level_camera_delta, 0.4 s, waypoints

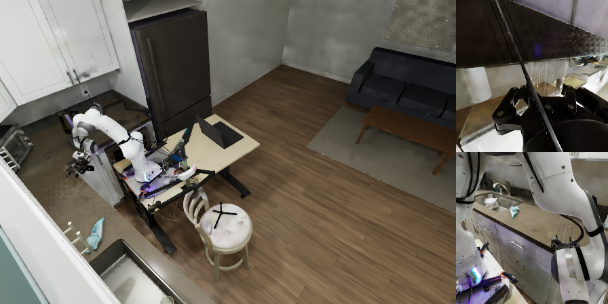R -1190 1417 1290, -11 2 -99, 99 -2 -11, 70. Camera 1480, 0 67 74, 100 0 0

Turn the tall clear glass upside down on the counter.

R491508500498498504481
